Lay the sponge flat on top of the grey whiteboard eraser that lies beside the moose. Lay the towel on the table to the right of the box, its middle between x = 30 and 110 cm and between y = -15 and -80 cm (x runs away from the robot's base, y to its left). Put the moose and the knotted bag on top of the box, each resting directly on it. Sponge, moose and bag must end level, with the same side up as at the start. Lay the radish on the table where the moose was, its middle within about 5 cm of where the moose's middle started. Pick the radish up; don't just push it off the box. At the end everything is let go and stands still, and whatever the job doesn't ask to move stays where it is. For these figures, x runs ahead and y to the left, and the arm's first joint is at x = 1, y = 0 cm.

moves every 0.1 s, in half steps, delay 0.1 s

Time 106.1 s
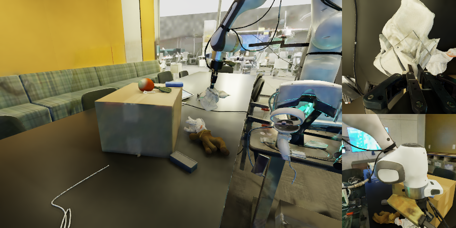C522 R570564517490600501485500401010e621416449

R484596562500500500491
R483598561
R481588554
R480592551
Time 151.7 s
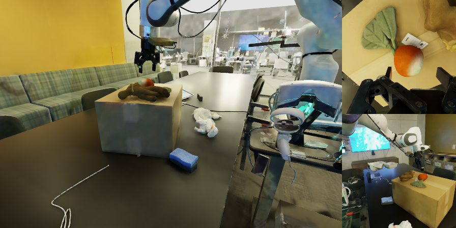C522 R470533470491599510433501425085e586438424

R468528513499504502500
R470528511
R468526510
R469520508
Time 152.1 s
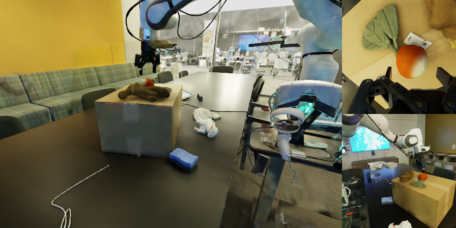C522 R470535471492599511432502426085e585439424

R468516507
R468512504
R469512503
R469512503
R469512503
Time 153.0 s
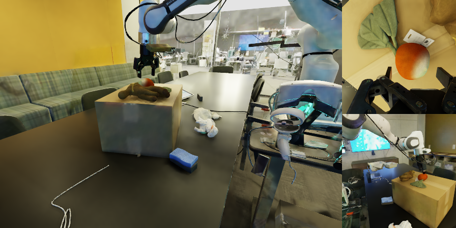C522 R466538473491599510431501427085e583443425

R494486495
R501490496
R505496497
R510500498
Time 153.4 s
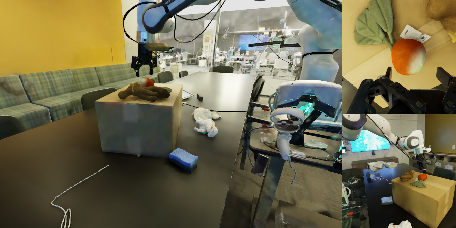C522 R465537473489599510432500427085e582444425

R508500496
R507498498
R507498498
R505498497
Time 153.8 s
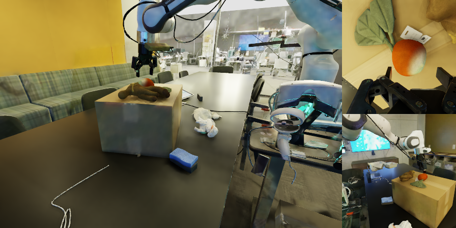C522 R465537472490599510432501426085e582444425

R505498497
R505498497
R506498500
R506498500
R506498500
R506498500
R504500498
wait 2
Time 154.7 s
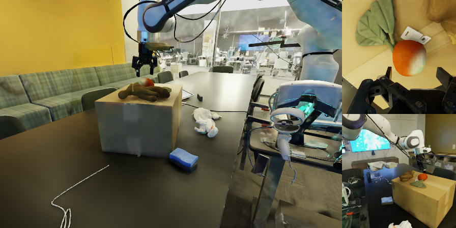C522 R466537472490599510432500426085e582444425

hold
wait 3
R500520503
R500540506
R496562507
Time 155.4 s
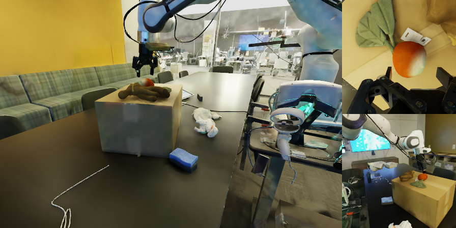C522 R467539472491599509432501426085e582444426

R487578512
R479578516
R475574518
R474552515
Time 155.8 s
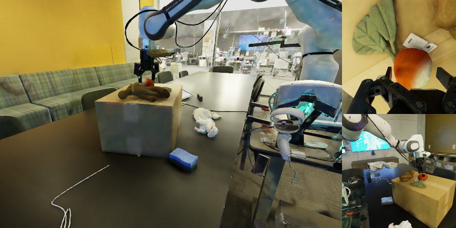C522 R468548472493599509432502426085e581446426

R473532514
R473516511
R474508512
R474508512500502506460
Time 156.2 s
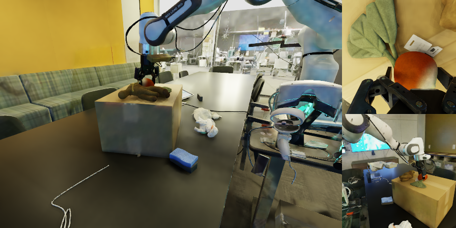C522 R468550472493599509432502426085e580448426

R474508512500502506460
R477508512502500504460
R481512510500500503460
R486514504502500501460
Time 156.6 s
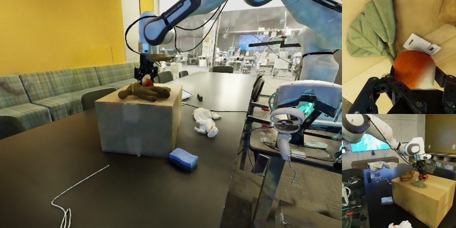C522 R466550473491599509432500427072e580449427

R490512502502500501460
R496508499
R498504499
hold
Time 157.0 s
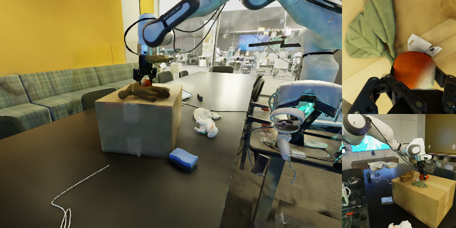C522 R465551474490599510432500427072e579451427

hold
R504478498
R504456498
R505420497
R511388496
R519398495
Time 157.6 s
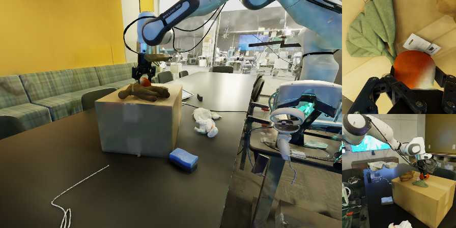C522 R462545474487599510432498426072e580449427

R528418498498502493490
R533446499499502492490
R531466500499502492490
R531476500501502493490
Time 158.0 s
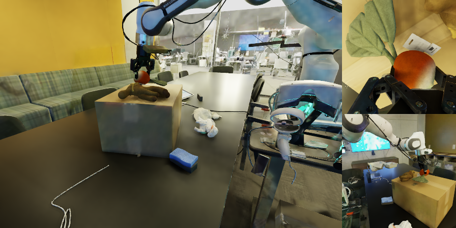C522 R462539473487599509432498427072e581447427

R530476502501502493490
R528476500501500493490
R523478498
R517486496
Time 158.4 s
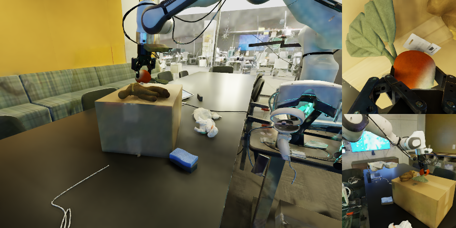C522 R464537474490599509432500426072e582445427

R511494496
R507504495
R503508497
R498506499
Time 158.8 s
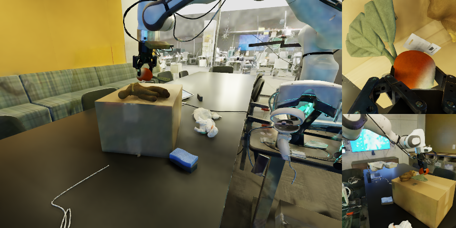C522 R466536473491599508432500426072e582444427

R496502502
R493500505
R493498505
R492498504
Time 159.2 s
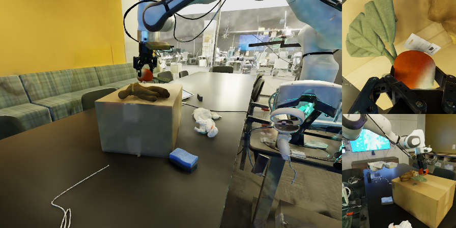C522 R466537473491599509432500426072e582444427

R493500502
R492500501
R494500500
R494500500
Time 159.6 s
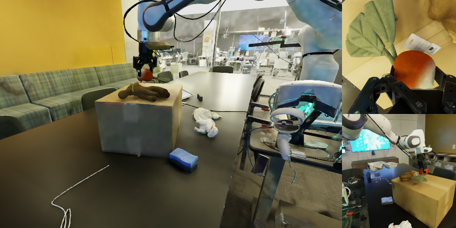C522 R466536473491599509432500427072e583444427

R496502502
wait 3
R517490501
R539478504
R568474510
R595474512500502500490
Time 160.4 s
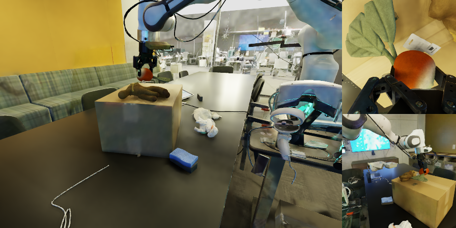C522 R467535475490599510432501427072e584441426

R613476512
R600484503
R604492491
R608498484
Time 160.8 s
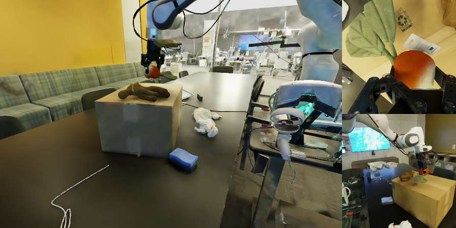C522 R480533478490599511430501429072e592431425

R617504478496496499490
R600502480
R601502470
R600504462
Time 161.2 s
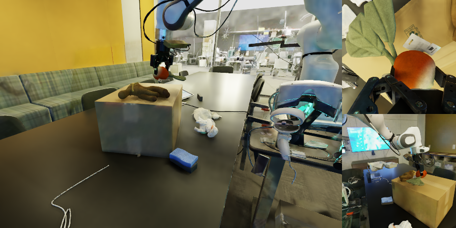C522 R490534477491599511429501429072e598425424

R607508454497496500490
R590506458
R591506454
R591508451
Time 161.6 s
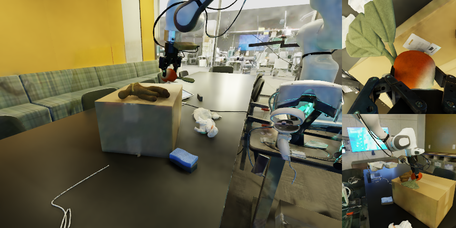C522 R503537471491599511430502428072e607418423

R596510445497502503490
R581506453
R582508449
R583508447
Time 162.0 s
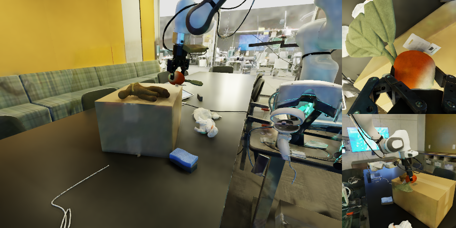C522 R513540465491599511430501429071e614414422

R589512441499504502490
R575508451
R575510448
R576512447
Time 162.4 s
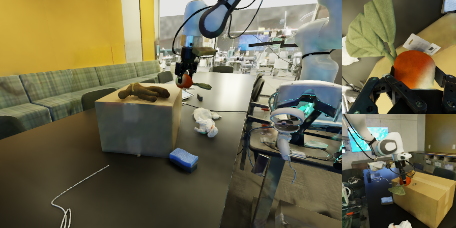C522 R523543457492599511429502429071e620411422

R582518443
R568514453
R567520452495502503490
R567526452495504503490
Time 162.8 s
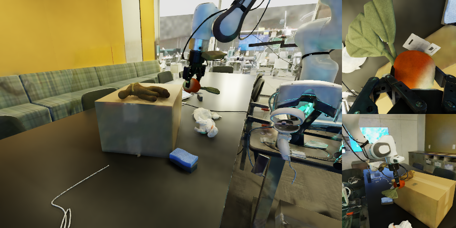C522 R532547450492599511429502430071e625409423

R571534447497504503490
R559526455
R554536454
R549544455
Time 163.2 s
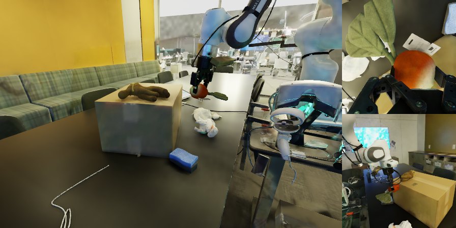C522 R539553444491599511429502430071e627408423

R550554453
R541548464497504500490
R531562469
R522574474
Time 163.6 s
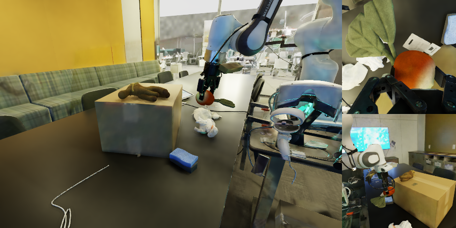C522 R546560437491599510428500430071e623409421

R516590474
R513578482
R505586488501506498490
R498592496500506500490
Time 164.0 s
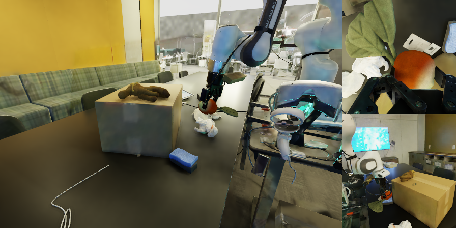C522 R548571432490599510428500430071e614414417

R493600496500508500490
R489584504501506498490
R485590506
R481594505
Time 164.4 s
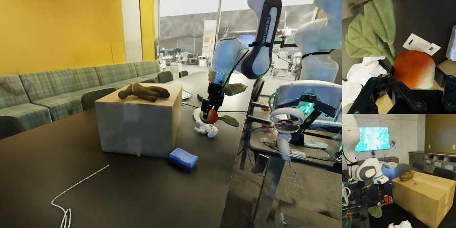C522 R549582431491599510428500431071e603421414

R479598503500506500490
R479608503500506500490
R481612505500506500490
R482602506500506500490
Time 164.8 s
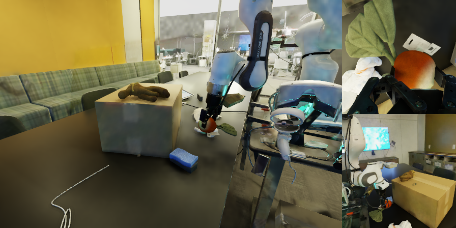C522 R548593429491599510427500431071e594429413

R482594509
R482582509
R483572511
R484562510
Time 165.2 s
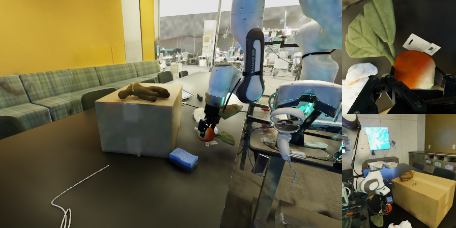C522 R547605429491599510427501431071e585439412

R487548510
R488540511
R488534511
R491532511
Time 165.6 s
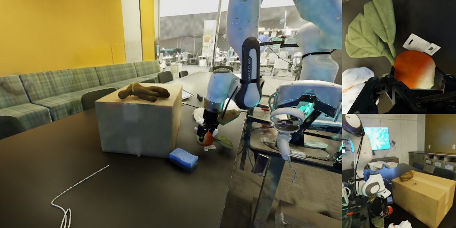C522 R546609429491599510427501431071e582444412

R491532511
R491532511
R493532512
R494526510
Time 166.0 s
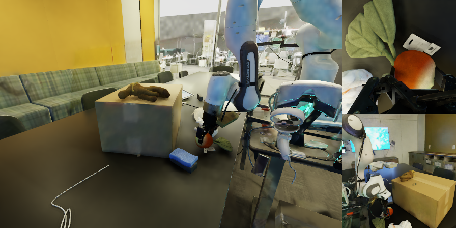C522 R546612430491599510427501431071e581447412

R494520510
R495516509
R495512509
R495510509500506500514
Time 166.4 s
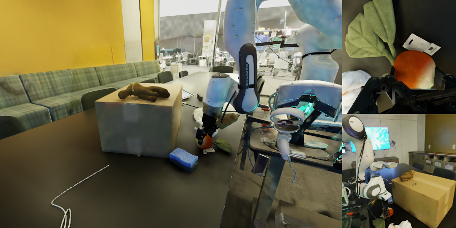C522 R545613430491599510427500432071e580448412

R495510509500506500514
R496510507500504500514
R498508506500500500509
R500506503
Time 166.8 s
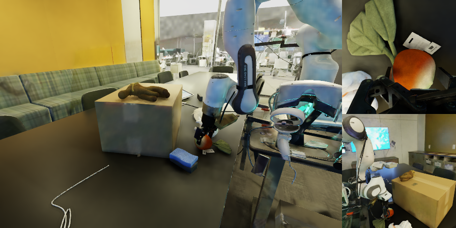C522 R545614431491599510425500434085e580449412

hold
hold
hold
hold
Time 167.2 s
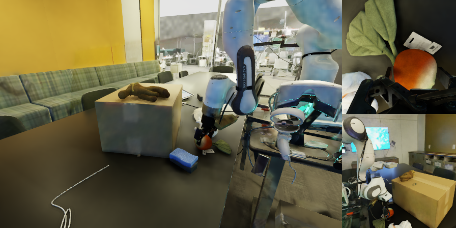C522 R545615431491599510425500433085e579450413

hold
hold
hold
hold
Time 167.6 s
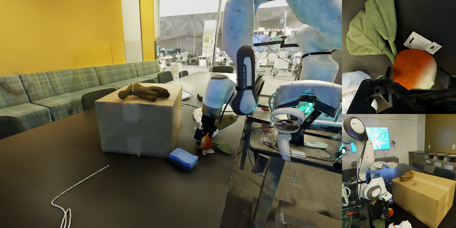C522 R545615431491599510426500433085e580449413

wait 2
R504476498
R505454497
R515416507
R524380518498502499500
R536380544500514497500
R547392566497528495500
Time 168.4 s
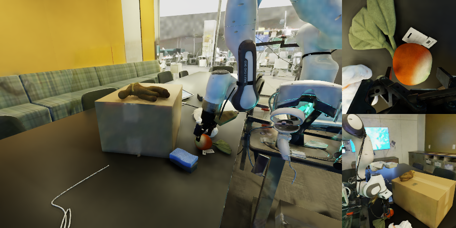C522 R544606433489599511425498434085e583443415

R550418565498530493500
R552446575496534492500
R550466581496536492500
R545480571495534493500
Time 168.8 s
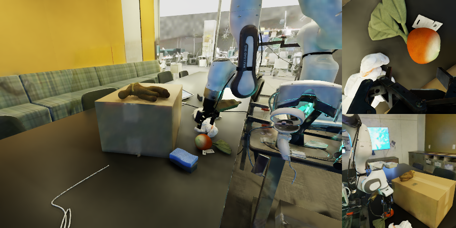C522 R549597446491599512415499448085e589434422

R541484576495536493500
R541486576494538495500
R535486564494536495500
R533486564494538495500
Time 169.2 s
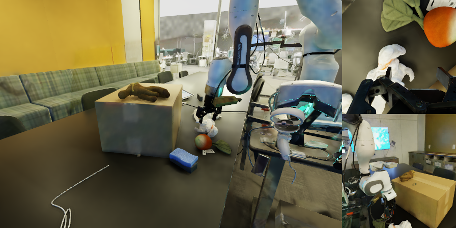C522 R554597459494599512408499462085e591433430

R529486559494536495500
R523486551494534498500
R516488540494530498500
R511498527494522498500
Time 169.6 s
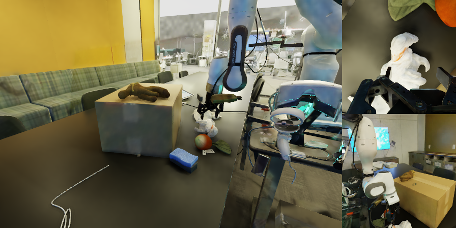C522 R558597469496599512403499475085e592433436

R507506516495516496500
R504510511495512496500
R502514507495512496500
R502520507495510496500
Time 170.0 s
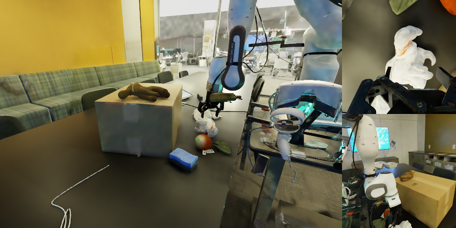C522 R559597472496599511402499478085e593433439

R502522507495510496500
R504524508495510496500
R502524510497508497500
R500518506498508496500
